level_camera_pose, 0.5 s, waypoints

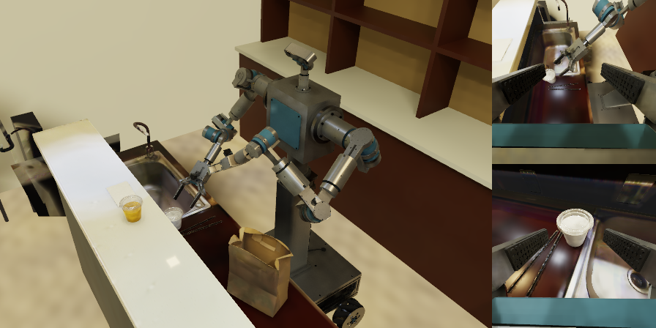R -290 1300 1578, -49 55 -67, -80 0 60, 92. L -105 1037 1481, -37 67 65, 87 0 49, 92. Base. Camera 1393, 0 56 83, 100 0 0
R427825644451555433420500560092 L474759620463567565587500549092 B500500500

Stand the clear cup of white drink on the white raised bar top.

R420838634450555433420499560093 L474759620463567565587501549092
